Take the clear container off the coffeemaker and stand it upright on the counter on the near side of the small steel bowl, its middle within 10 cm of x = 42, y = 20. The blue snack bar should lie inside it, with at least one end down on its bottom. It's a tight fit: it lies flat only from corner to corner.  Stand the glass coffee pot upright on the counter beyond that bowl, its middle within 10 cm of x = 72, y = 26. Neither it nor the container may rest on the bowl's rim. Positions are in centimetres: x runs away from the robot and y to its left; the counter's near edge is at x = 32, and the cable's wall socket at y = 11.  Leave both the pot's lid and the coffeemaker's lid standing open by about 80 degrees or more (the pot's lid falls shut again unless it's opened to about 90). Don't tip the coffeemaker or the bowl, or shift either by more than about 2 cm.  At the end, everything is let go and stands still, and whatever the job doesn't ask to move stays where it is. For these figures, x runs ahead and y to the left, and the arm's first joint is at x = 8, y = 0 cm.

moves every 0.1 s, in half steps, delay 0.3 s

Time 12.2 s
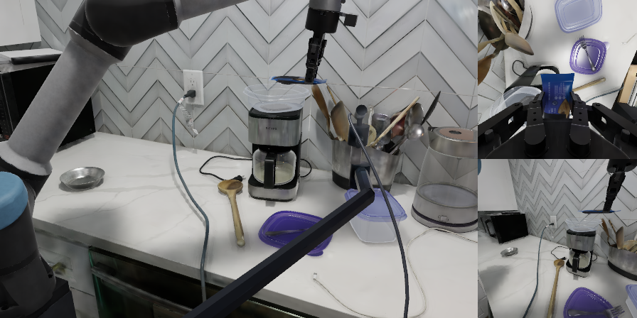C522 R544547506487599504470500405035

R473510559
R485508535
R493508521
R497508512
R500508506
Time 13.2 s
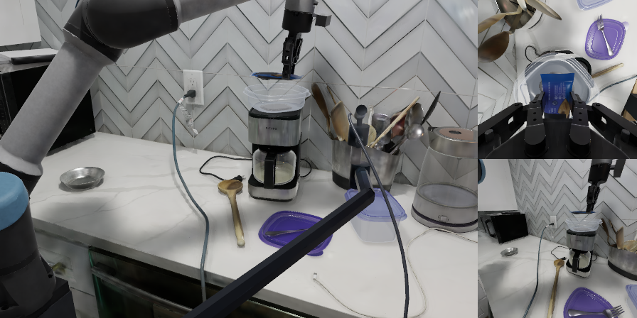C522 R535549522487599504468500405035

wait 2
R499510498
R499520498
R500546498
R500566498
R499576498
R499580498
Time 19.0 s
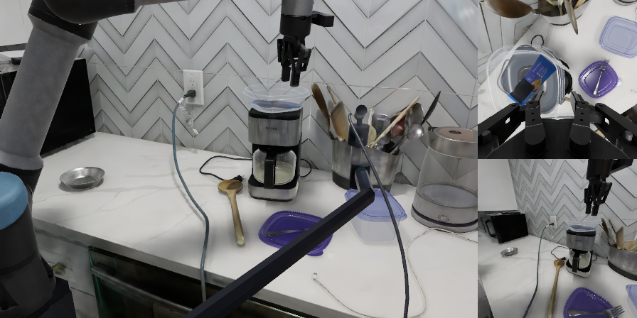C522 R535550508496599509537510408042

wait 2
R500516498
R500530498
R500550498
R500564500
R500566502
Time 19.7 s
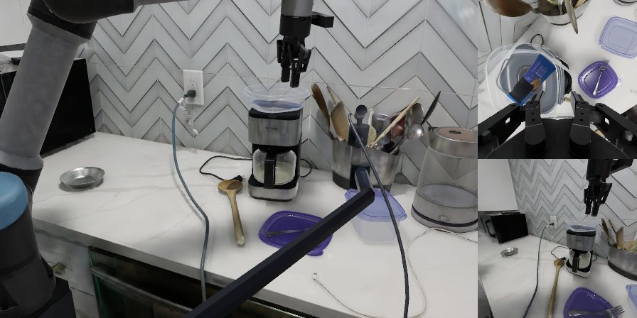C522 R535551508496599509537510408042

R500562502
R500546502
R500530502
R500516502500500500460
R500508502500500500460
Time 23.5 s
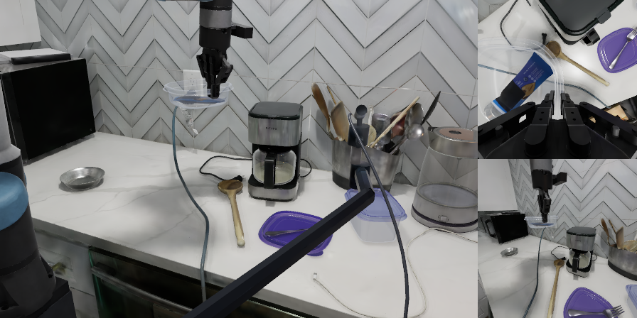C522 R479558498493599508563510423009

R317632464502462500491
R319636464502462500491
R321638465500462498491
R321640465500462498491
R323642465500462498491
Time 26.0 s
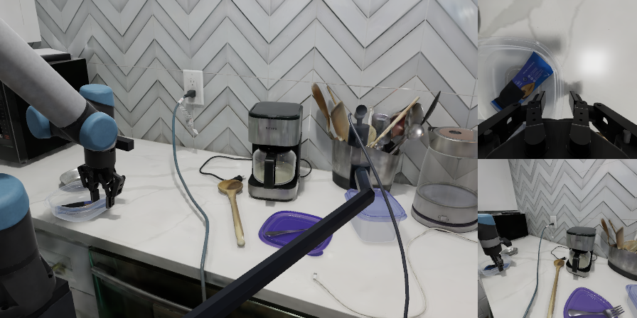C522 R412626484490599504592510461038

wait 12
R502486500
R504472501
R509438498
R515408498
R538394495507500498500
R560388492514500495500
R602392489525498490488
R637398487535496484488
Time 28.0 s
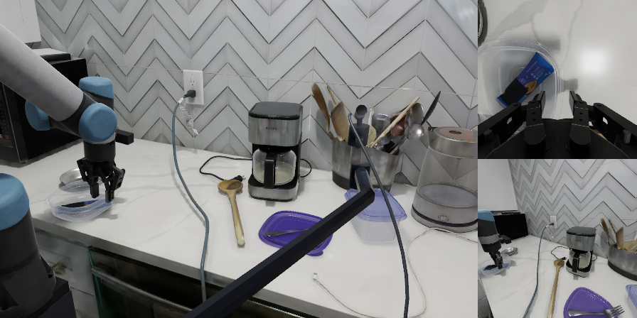C522 R413618484491599504592510462038

R669402485542496482479
R690404484547494479479
R703408488551494478475
R711410490552494476482
R718414496552496474478
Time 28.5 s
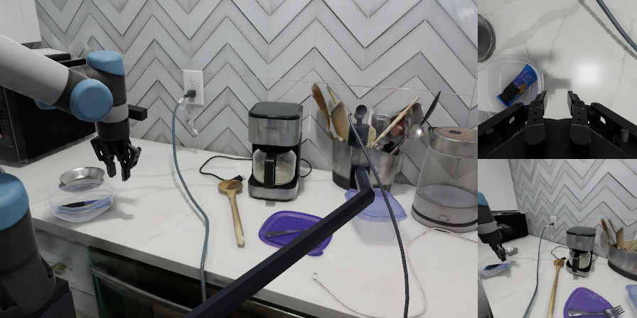C522 R431602483496598519593510465026

R723420501552496474483
R725426508552496474487
R728432513552496476493
R728438519552494476500
R730442521552494476500
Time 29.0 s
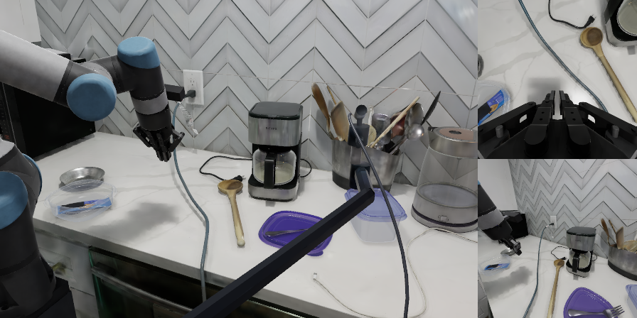C522 R462590483507589545595508470005

R727448525550494475500
R722454528549496477500
R700462526544496480499
R679468525539496483499
R640478519530498487499
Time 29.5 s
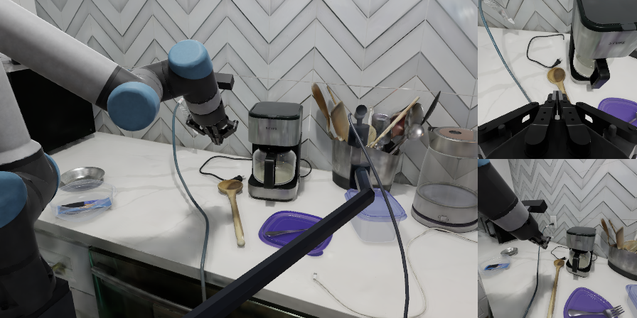C522 R496581487515573567597504475002

R606484514523498489499
R568490509514500493499
R542494505509500496499
R523498500
R513500499
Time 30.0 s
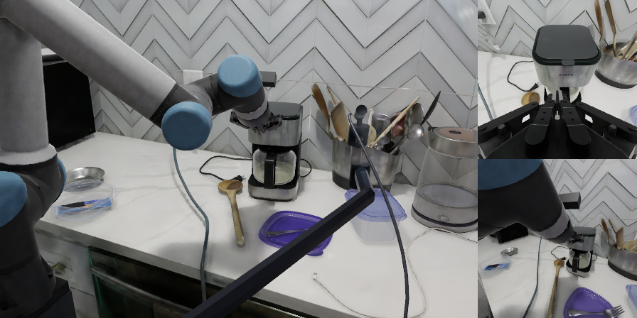C522 R518576491519559578597500477002

R509502498
R505502497
R505502497
R503500497
hold
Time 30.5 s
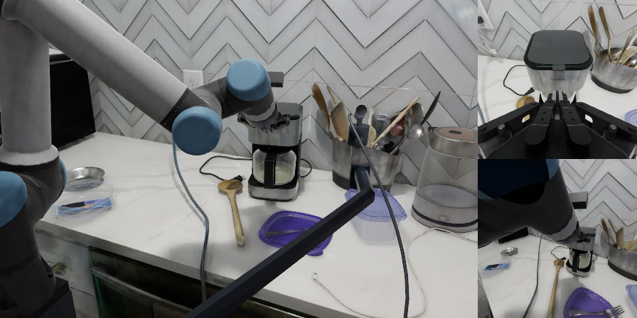C522 R521576491519557580597500477002

hold
hold
hold
hold
R500500515
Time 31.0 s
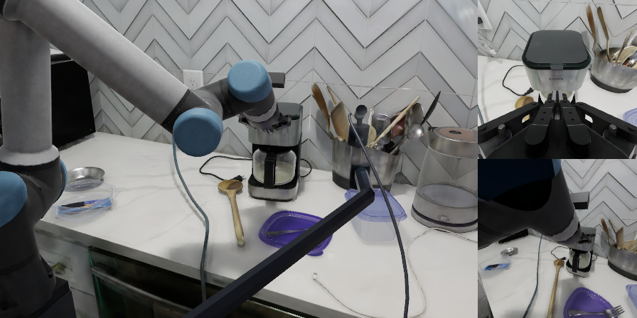C522 R521576490519557580597500476002

R506502526
R508502543
R511502554
R511500554
R508496550
R505486536
R502476523
R502468517
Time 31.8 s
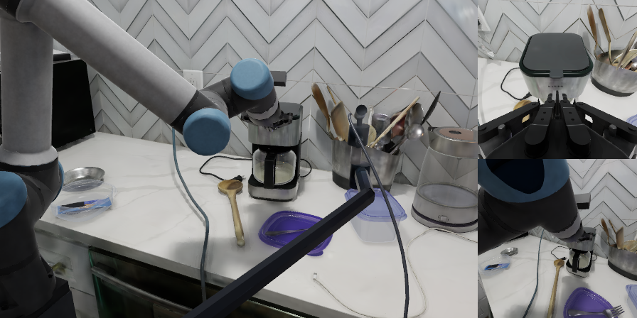C522 R523576497519557580597500476002

R501462513
R501442519
R503426528
R506400541
R509380554
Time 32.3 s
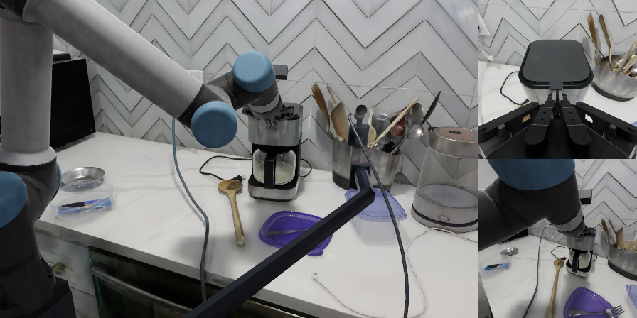C522 R524572499519557580597501476002

R511368569
R514362584
R518368601
R520376615
R524396626
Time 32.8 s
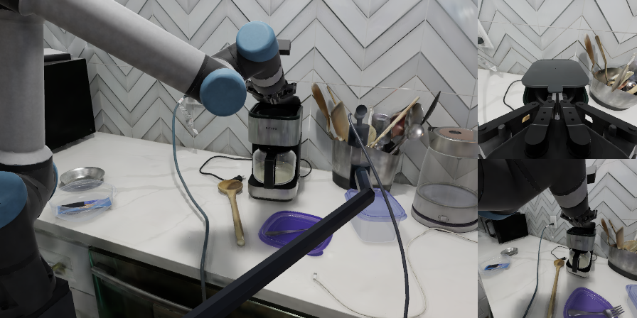C522 R525556506519557580597501476002

R526414634
R525438628
R523456621
R518472600
R514484582
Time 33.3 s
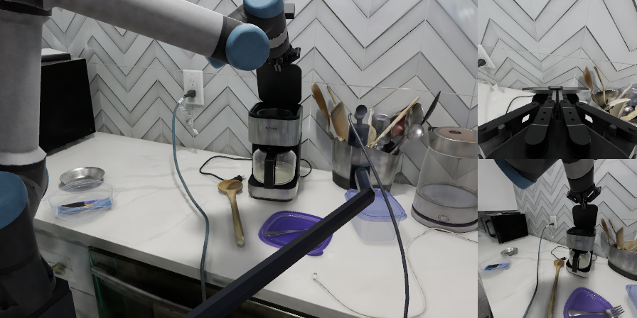C522 R529540524519557580597500476002

R509492556
R503496536
R501498521
R499500512
R498500508
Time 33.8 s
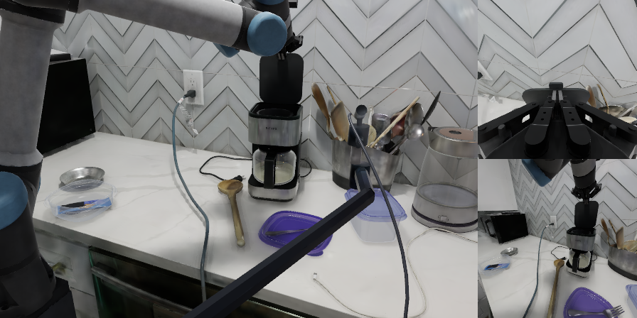C522 R532536536519557580597500476002

R499502506
R499502506
R499502504
hold
hold
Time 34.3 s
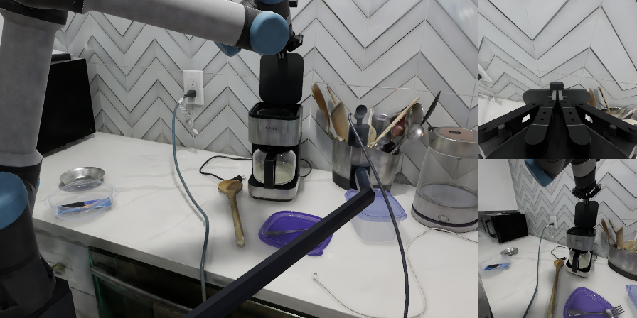C522 R532536537519557580597500476002

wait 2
R497504487
R494508476
R486518443500498500514
R479528412500500500508
R471542371500500500518
R462554340500500500518
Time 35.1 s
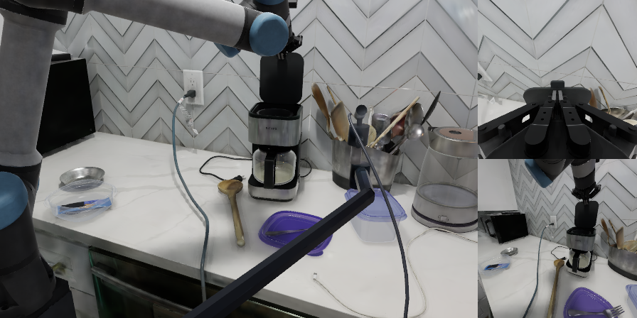C522 R532537536519557580597500477002

R458572324498500501524
R454586315494500500517
R454608323489500503531
R456628334483500504525
R460652356478500507534
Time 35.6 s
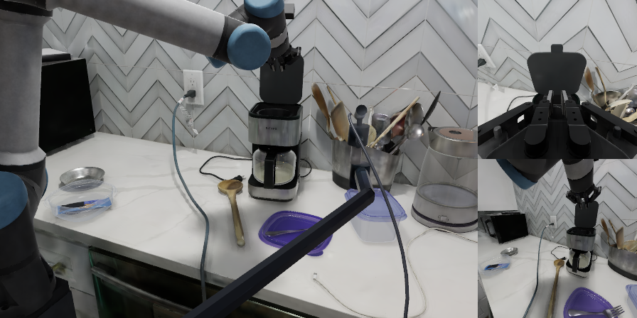C522 R527545515519558579597500477019

R466672376476502506527
R473686404478502507524
R477692426480502505516
R486678451486500505510
R489662468491500504500
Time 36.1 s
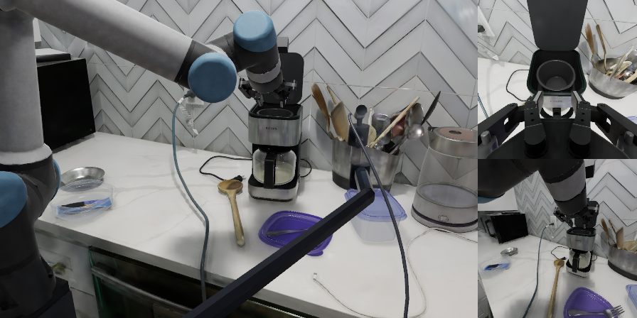C522 R522566494517566573597500477050

R495628480
R497598489
R498564491
R498538493
R497522495
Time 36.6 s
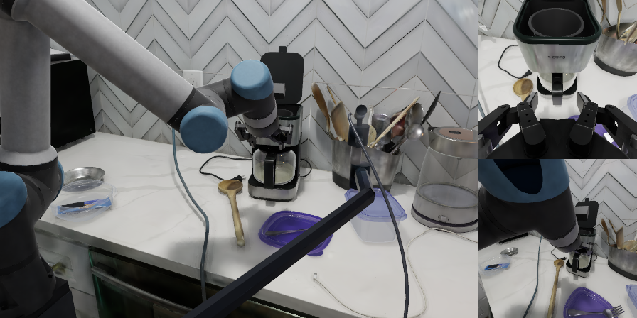C522 R520590488516571569597500477060

R497512495
R497508495
R497506495
R499504496
R499504496
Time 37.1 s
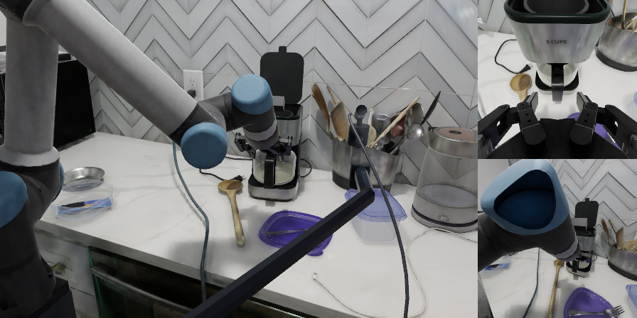C522 R520594488516571569597500477060

hold
hold
hold
hold
hold
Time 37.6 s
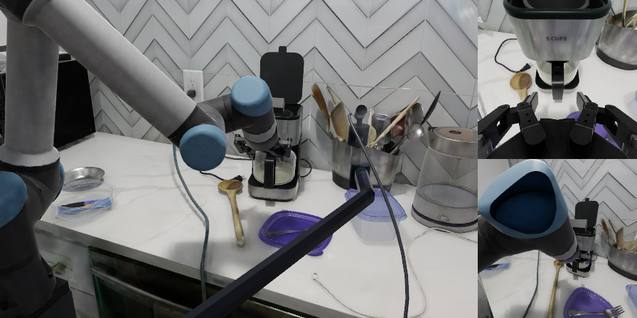C522 R520595487516571569597500477060

R502506509
R504514517500504500500
R508532535
R512548550500506500500
R512554557
R514554559
R512544550
R510536544
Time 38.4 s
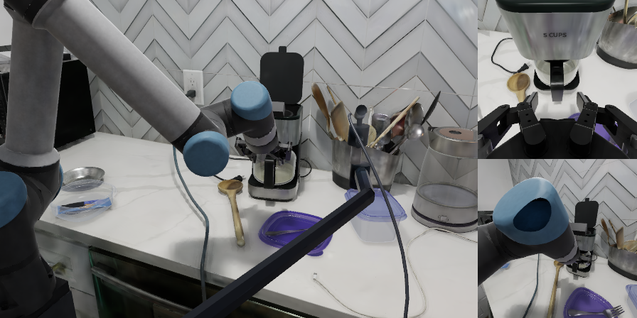C522 R521599491517571568597501475060

R507522531
R505512522
R503504513500500498460
R504500509500500498460
R502498507500500498460
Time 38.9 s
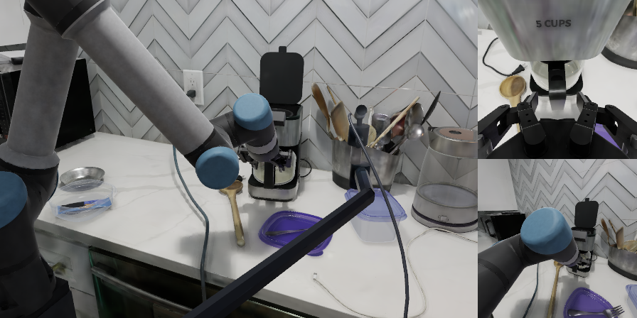C522 R522605497518571568596501474060

R502498507
R501496504500500498460
R501498504500500500463
R500498502500500500475
R500498500500500500475
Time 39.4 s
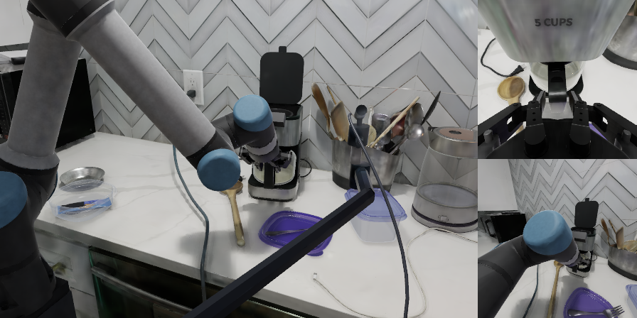C522 R523606498518571568596500474025

R500498500500500500475
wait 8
R500496494
R497492487
R493494469
R490496452
R482500425
R477502405
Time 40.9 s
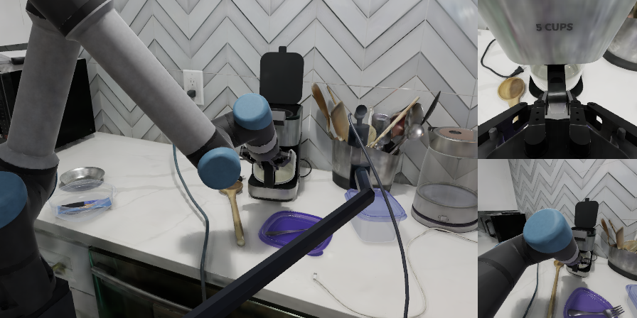C522 R523605497519571568596500474025

R470502383
R466502367
R460502358
R457500353
R443486368500498500490
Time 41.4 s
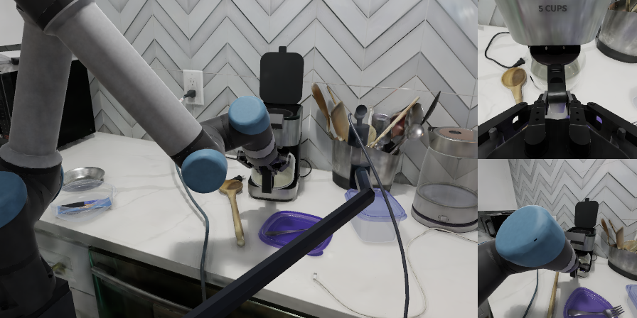C522 R520604484519571568596500474025

R432472388
R402442422502494500490
R377418448502492500490
R347404484501488502490
R324398509501486502490
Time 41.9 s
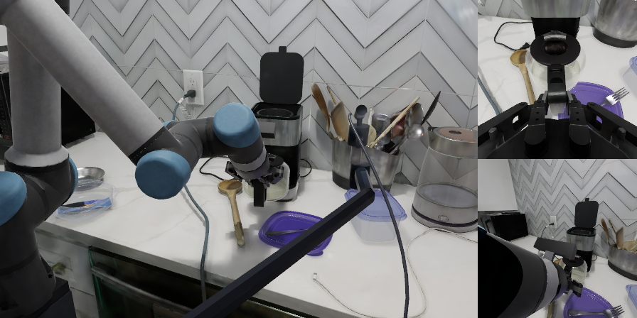C522 R512601465518571568597499475025

R308412542501482502490
R298428564500478502490
R294448586500476500490
R292462602500474500490
R292472610500472500490
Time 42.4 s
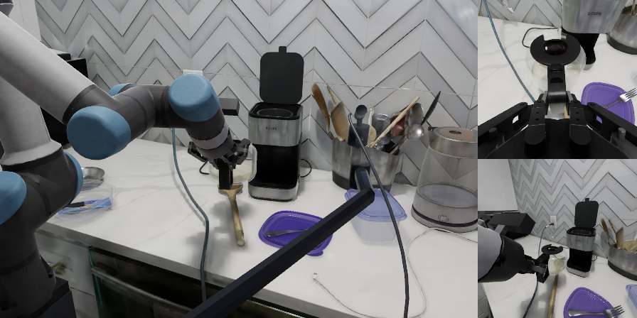C522 R488587465513571569598500482025

R293478615500472502490
R294482619501470502490
R298486622501470502490
R305492632501470502490
R311496642500472502490
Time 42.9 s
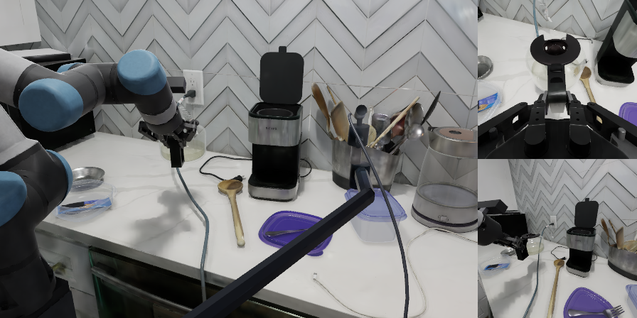C522 R458580481504571570600499496025

R328506658500472502490
R339514672500472502490
R362528686500474502490
R380538696500476500490
R400548708500476500490
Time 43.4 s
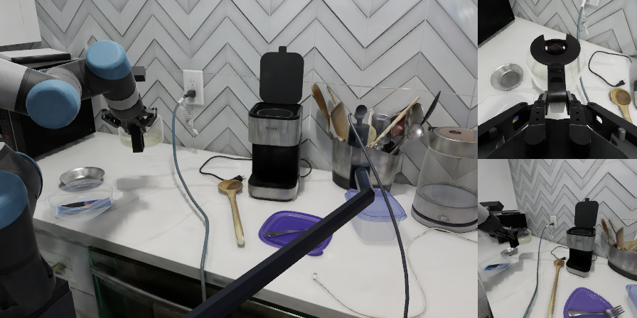C522 R431579502492571570599500511025

R415556714500478500490
R427576704502480500490
R437592692502482500490
R451614651500486500490
R466630611500490500490
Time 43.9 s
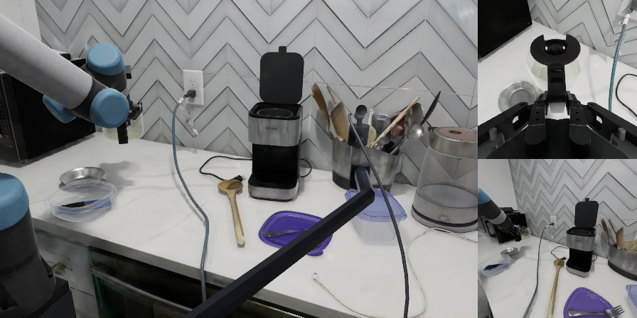C522 R416585532484571568597500523025

R476638570500494500490
R486642540
R493622521
R496600509
R498578501
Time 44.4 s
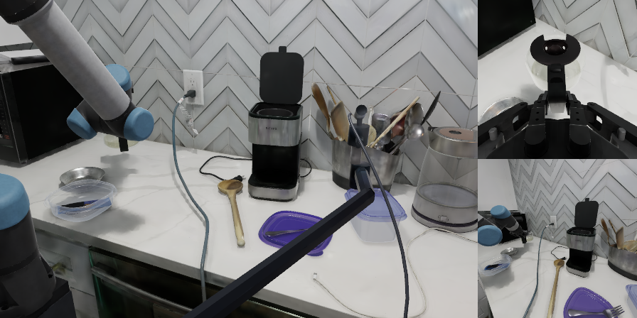C522 R410602551480571568596500529025

R496560499
R497542497
R497530497
R497520497498500501521
R495514497498500501521
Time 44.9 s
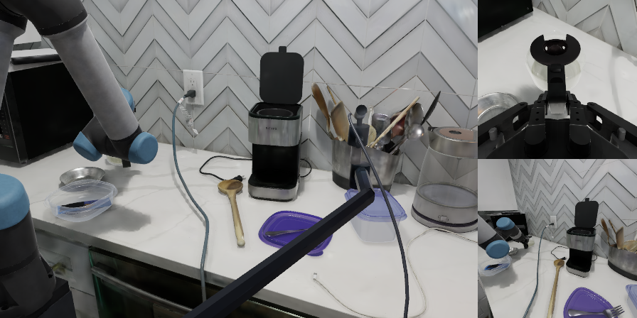C522 R410614552480570568596499529025

R495510497498500501521
R497508497500500502521
R497506497500500500521
R497506497500500500507
R499504498
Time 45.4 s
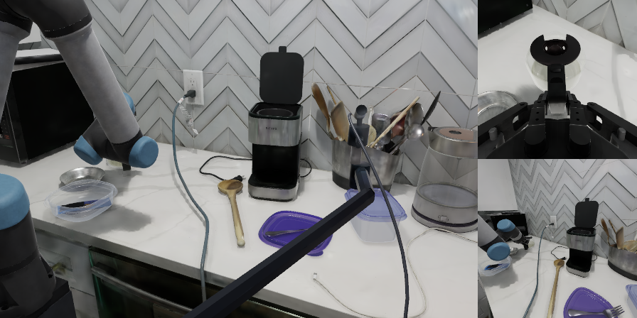C522 R410616552479571568596500529039

hold
hold
hold
hold
hold
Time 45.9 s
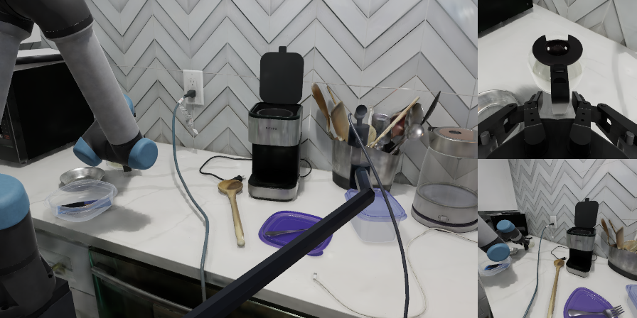C522 R409617552479571568596500529046

R502486499496500499500
R503476497492500498500
R504446491483500496500
R505420489475498492500
R505410495466498489500
R506408501460498486500
R507424520449500483500
R507440537437500480500
R509452556426500475495
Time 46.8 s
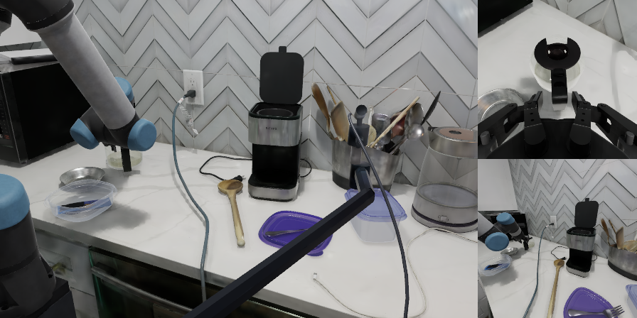C522 R410609551481579558596501530046

R507460570414500472495
R507464578408498471492
R508466582405498470492
R504474582405498470493
R501482579405498468495
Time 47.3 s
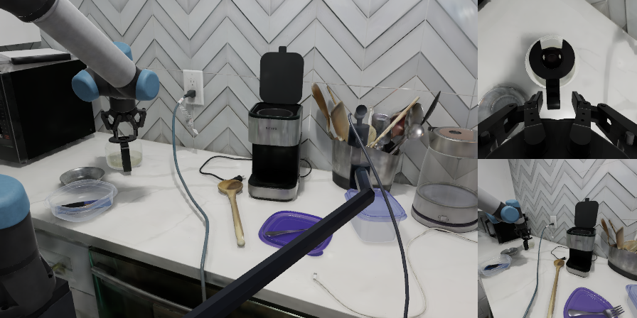C522 R411602558492596525596501529044

R494496571414498472500
R490510564424498474500
R490514549443498481500
R491516537458500485500
R492512523473500491500
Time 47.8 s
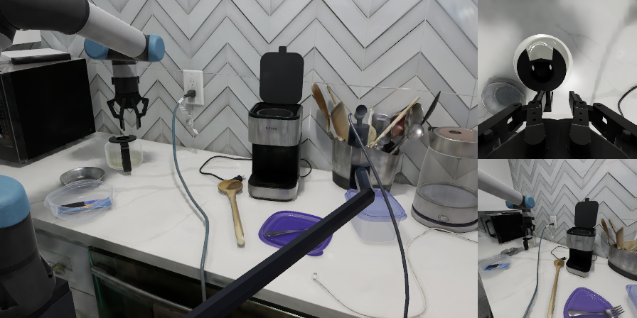C522 R412600570506597477596501529037

R495506513485500494500
R498502508493500496500
R499500506
hold
hold
